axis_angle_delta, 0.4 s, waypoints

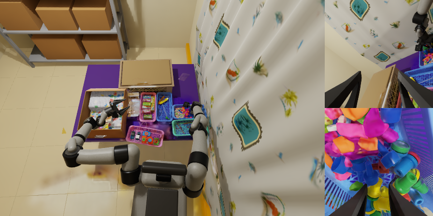R 562 -232 30, 12 -9 -99, 91 -38 14, 30. L 414 265 362, 55 -83 8, -54 -42 -73, 52. Camera -118 8 1329, 48 2 -88, 9 -100 2

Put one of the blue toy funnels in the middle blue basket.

right position: -0.2 0.1 -1.3; rotation: 0.73 0.60 0.32 1.1; gripper: 3.1
left position: 0.0 0.0 0.0; gripper: 5.2
